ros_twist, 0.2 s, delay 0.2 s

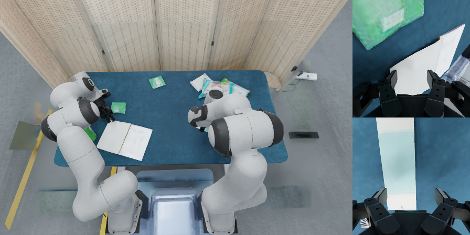R 444 -200 55, -3 4 -100, -89 46 5, 80. L 487 395 36, -57 -47 -67, -21 -71 68, 51. Camera -106 -22 1211, 46 0 -89, 0 -100 0

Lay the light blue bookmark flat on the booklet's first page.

right_twist: {linear: {x: 0.008, y: -0.057, z: -0.025}, angular: {x: -0.04, y: -0.05, z: 0.12}}
right_gripper: {position: 0.080}
left_twist: {linear: {x: 0.000, y: 0.000, z: 0.000}, angular: {x: 0.00, y: 0.00, z: 0.00}}
left_gripper: {position: 0.052}
